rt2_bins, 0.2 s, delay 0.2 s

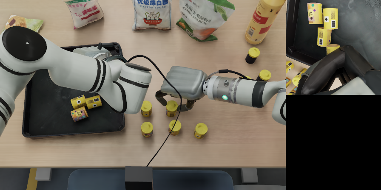R 322 -66 51, -37 24 -90, 35 93 10, 29, tips -19 95 120, -35 120 144, -32 75 86, -48 77 74, -62 75 62. L 389 130 71, -21 -8 -98, 90 38 -22, 26, tips 2 95 119, 20 121 143, 21 76 82, 37 80 72, 54 79 61. Camera 6 -17 867, 39 3 -92, 2 -100 -3

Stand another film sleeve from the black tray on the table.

0 128 128 128 128 128 128 132 128 128 128 128 128 128 128 128 128 128 128 128 128 128 128 123 111 130 109 119 109 195 128 128 128 128 128 128 128 128 128 128 128 128 128 128 128
